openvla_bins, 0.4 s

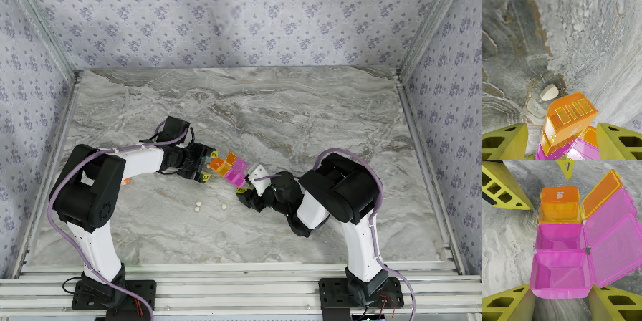R 10 71 1057, -71 -28 65, 62 -68 39, 37. L -88 14 1067, 58 16 80, 34 -94 -6, 47. Camera 963, -1 -50 -87

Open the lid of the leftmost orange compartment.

129 128 128 128 127 126 0 134 118 131 128 128 128 127
